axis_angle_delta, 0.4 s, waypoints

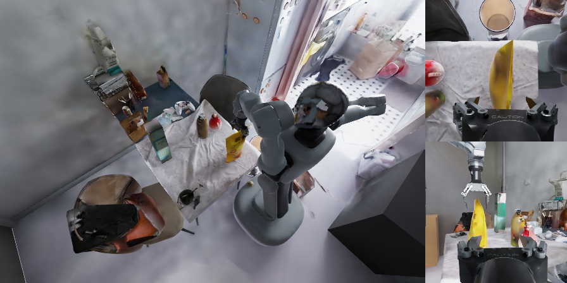R 276 -228 199, 41 91 0, 91 -41 0, 79. L 308 104 246, 1 0 -100, -100 6 -1, 92. Camera -98 659 1201, 41 -35 -84, -65 -76 0

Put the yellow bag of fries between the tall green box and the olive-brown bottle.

right position: 0.0 0.0 0.0; rotation: 0.07 0.10 -0.99 0.1; gripper: 8.0
left position: -0.1 0.0 -1.5; rotation: -0.48 0.49 -0.73 0.5; gripper: 6.8
